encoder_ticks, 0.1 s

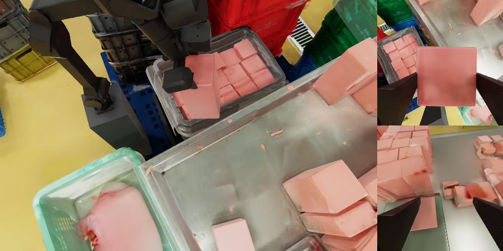R joints -1 73 85 -52 -1 1, 357 -443 270, 76 0 -64, -1 -100 -2, 86. L joints -29 86 105 -80 0 -4, 288 282 253, 42 -23 -88, -42 -91 4, 81. Camera 162 -15 759, 11 31 -94, 93 -36 -1
2041,2884,3016,1462,2040,2057,86,1721,3027,3244,1133,2049,1999,81

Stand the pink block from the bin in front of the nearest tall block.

2040,2884,3016,1462,2040,2057,86,1632,3113,3277,1265,2052,2013,40
